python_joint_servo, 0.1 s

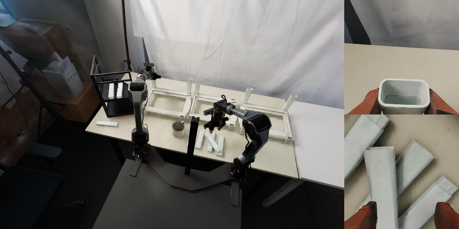R joints 43 90 -55 -1 61 5, 198 -127 107, 1 -3 -100, 59 -80 4, 52. L joints 18 113 -82 -54 18 59, 543 398 187, 82 0 -57, 0 -100 1, 36. Camera -542 -38 1048, 64 17 -75, 25 -97 0
right.servo_j([0.746, 1.562, -0.964, -0.011, 1.065, 0.086])
right.gripper.move(0.052)
left.servo_j([0.317, 1.976, -1.427, -0.935, 0.309, 1.033])
left.gripper.move(0.036)

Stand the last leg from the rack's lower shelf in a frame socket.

right.servo_j([0.814, 1.617, -1.004, 0.038, 1.129, 0.076])
left.servo_j([0.319, 2.008, -1.404, -0.927, 0.331, 1.038])
left.gripper.move(0.000)
